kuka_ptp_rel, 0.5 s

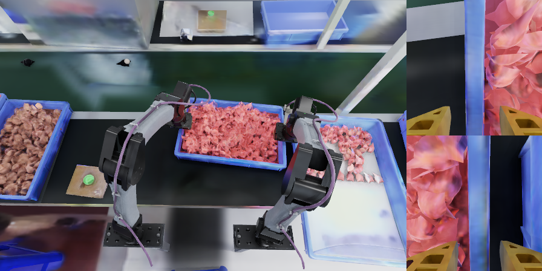R joints -17 102 69 -39 -3 -9, 374 -336 65, 32 -4 -95, -13 -99 0, 30. L joints -21 115 90 -48 -4 -14, 419 80 75, 29 -3 -96, -11 -99 0, 36. Camera -84 -27 894, 48 2 -88, 2 -100 -1

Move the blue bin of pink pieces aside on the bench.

R: PTP_REL {A1 0.00, A2 0.00, A3 -0.23, A4 0.15, A5 0.00, A6 0.00}
R: GRIP(29.7)
L: PTP_REL {A1 0.01, A2 -0.02, A3 -0.09, A4 0.18, A5 -0.10, A6 0.00}
L: GRIP(36.1)
